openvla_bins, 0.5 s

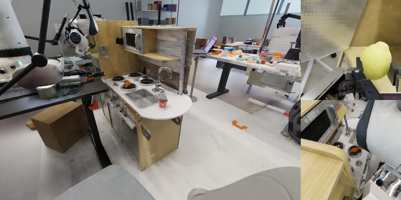R -522 -453 1196, -15 -19 97, 93 -37 7, 36. Camera 447, 0 -87 -49

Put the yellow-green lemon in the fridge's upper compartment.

148 125 154 127 152 143 0
